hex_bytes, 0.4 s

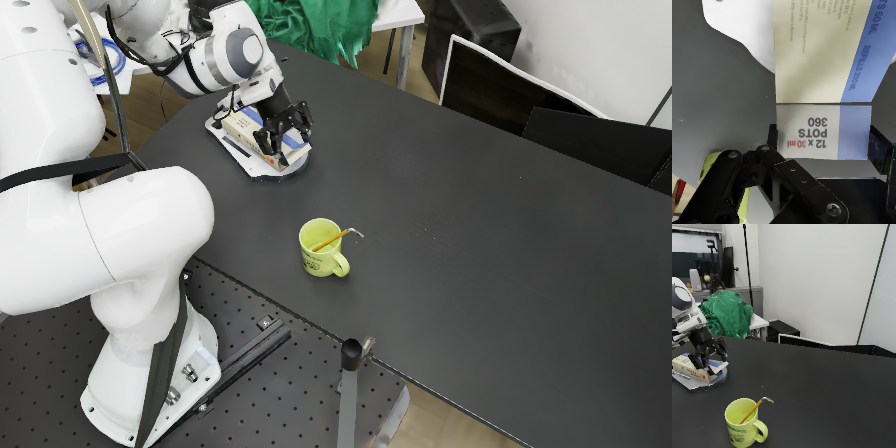R -92 931 822, 35 87 -34, 69 0 73, 71. Camera 1010, 0 83 56, 100 0 0

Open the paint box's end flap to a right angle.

7FD805801800800800000
